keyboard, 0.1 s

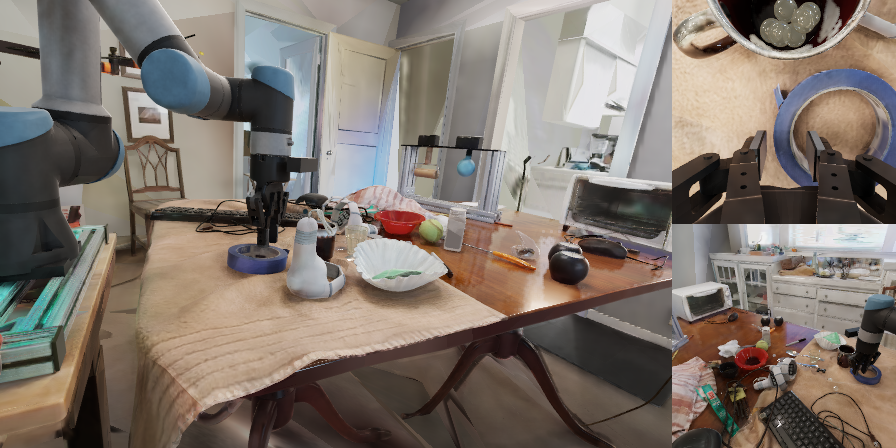R -119 183 635, 0 100 -2, -27 -2 -96, 31. Camera 237, 2 23 97, 100 -8 0

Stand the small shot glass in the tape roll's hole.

> r6 z35
